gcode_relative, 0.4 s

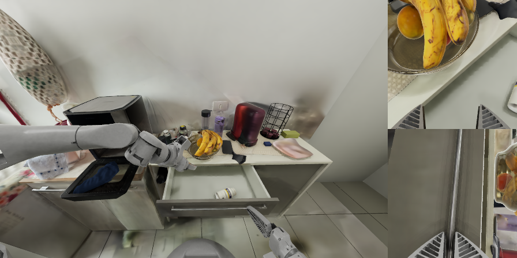R 312 -239 -34, 91 33 -26, 25 8 97, 9. L 469 59 126, 51 -33 -80, -66 -75 -10, 64. Base. Camera 57 26 605, 85 1 -53, 0 -100 -2

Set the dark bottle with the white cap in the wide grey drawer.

T1 G91 G1 X0.0 Y0.0 Z0.0 A0.0 B0.0 C0.0 S0.0
T2 G91 G1 X33.1 Y3.3 Z13.7 A-2.1 B-2.0 C2.7 S64.7
